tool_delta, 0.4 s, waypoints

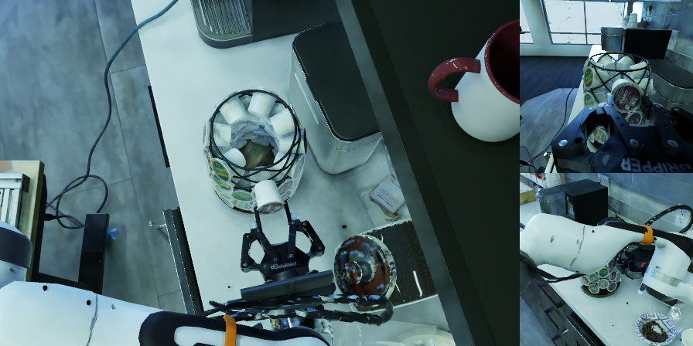R 20 906 190, -21 18 96, 98 0 21, 47. Camera 1157, 0 96 27, 100 0 0

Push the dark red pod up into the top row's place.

R500502512500500500491
